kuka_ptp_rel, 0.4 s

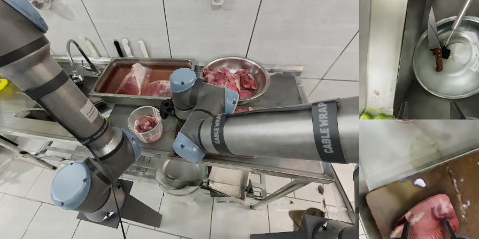R joints -17 -112 -107 -51 90 -2, 295 113 309, 0 0 -100, 96 -27 0, 40. L joints -30 -104 -96 -82 88 319, 380 765 424, -7 -19 -98, 98 19 -10, 51. Camera -51 21 919, 56 19 -81, 20 -98 -10

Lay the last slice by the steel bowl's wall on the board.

R: PTP_REL {A1 -0.74, A2 2.82, A3 0.98, A4 -3.78, A5 0.00, A6 -0.74}
R: GRIP(40.1)
L: GRIP(51.3)
